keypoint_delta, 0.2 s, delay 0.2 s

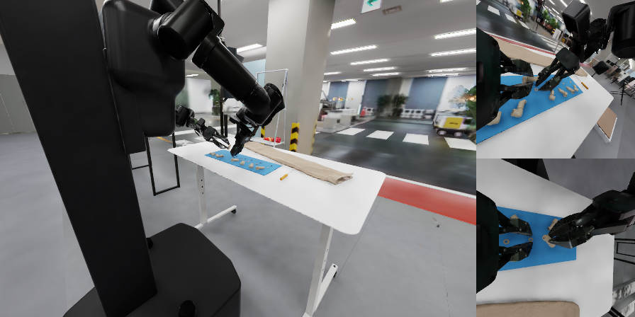R -24 336 1024, -38 87 33, 65 0 76, 18. L -65 287 1056, 84 51 -20, -54 70 -48, 15. Camera 361, 0 33 94, 100 0 0

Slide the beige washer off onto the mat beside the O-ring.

R548448445491495506477479523 L522458477451547515437584512
